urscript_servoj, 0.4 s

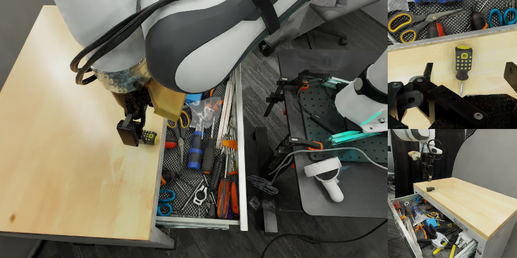R joints 11 19 8 -104 -2 122 28, 595 205 86, -2 1 -100, 14 99 1, 84. Camera 475 449 559, 4 -45 -89, -100 -8 0
servoj([0.1940, 0.3310, 0.1430, -1.8227, -0.0326, 2.1364, 0.4856])
rq_move(0)

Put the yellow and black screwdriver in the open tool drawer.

servoj([0.2074, 0.3626, 0.1343, -1.7753, -0.0598, 2.1339, 0.5209])
